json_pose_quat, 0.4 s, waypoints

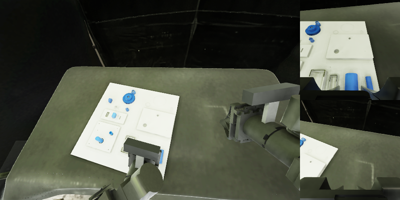R 332 -248 159, 78 12 -62, 16 -99 1, 30. L 255 10 38, 77 -21 -60, -26 -97 0, 48. Camera 189 -28 543, 51 5 -86, 1 -100 -5
{"right": {"position": [0.332, -0.248, 0.159], "rotation": [0.031, -0.897, -0.073, -0.435], "gripper": 0.030}, "left": {"position": [0.255, 0.010, 0.038], "rotation": [0.058, 0.888, -0.118, 0.441], "gripper": 0.048}}

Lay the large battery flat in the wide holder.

{"right": {"rotation": [0.032, -0.898, -0.073, -0.434]}, "left": {"position": [0.256, 0.008, 0.039], "rotation": [0.063, 0.886, -0.117, 0.444]}}
